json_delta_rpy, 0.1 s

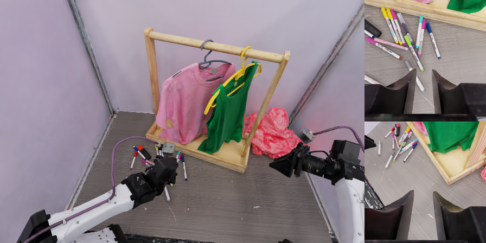R 274 -265 278, 58 72 -37, 68 -68 -26, 32. L 267 130 168, 82 -14 -56, -12 -99 7, 28. Camera -104 59 864, 68 4 -73, 7 -100 1

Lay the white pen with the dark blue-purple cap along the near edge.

{"right": {"position": {"x": -0.7, "y": 3.9, "z": -8.5}, "rotation": {"roll": -1.0, "pitch": -0.1, "yaw": 2.8}, "grip": 0.35}, "left": {"position": {"x": 7.0, "y": -6.9, "z": -9.3}, "rotation": {"roll": 0.0, "pitch": 0.4, "yaw": 1.6}}}
